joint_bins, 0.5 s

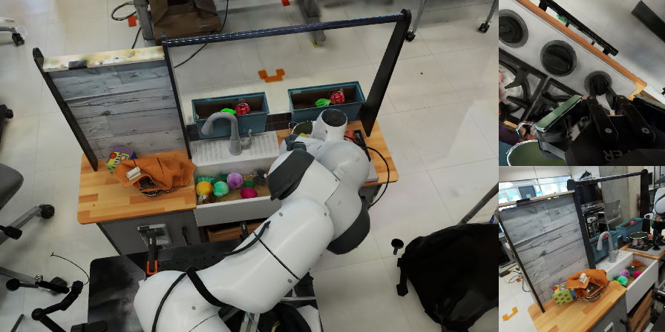R joints -56 70 25 -81 -36 148 -52, 585 -381 46, 10 2 -100, -58 82 -4, 25. Camera -139 -80 1271, 53 -6 -84, -12 -99 0

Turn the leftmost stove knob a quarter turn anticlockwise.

107 77 140 67 126 133 138 203
